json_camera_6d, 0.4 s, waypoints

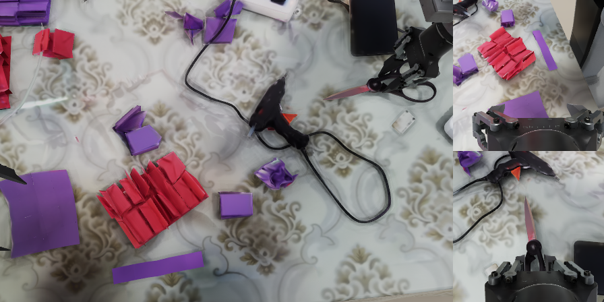R 285 -124 977, -34 36 87, -14 -93 33, 30. L -311 97 811, 50 34 80, -11 94 -33, 100. Camera 925, 0 -33 -94
{"right": {"position": [0.285, -0.124, 0.977], "rotation": [-0.930, 0.013, -0.367, -0.143, -0.933, 0.330], "gripper": 0.030}, "left": {"position": [-0.311, 0.097, 0.811], "rotation": [0.859, -0.075, -0.506, -0.114, 0.937, -0.331], "gripper": 0.100}}

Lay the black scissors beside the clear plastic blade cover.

{"right": {"position": [0.289, -0.122, 0.993], "rotation": [-0.926, 0.037, -0.376, -0.170, -0.929, 0.329], "gripper": 0.012}, "left": {"position": [-0.311, 0.097, 0.811], "rotation": [0.859, -0.073, -0.507, -0.114, 0.937, -0.330], "gripper": 0.100}}
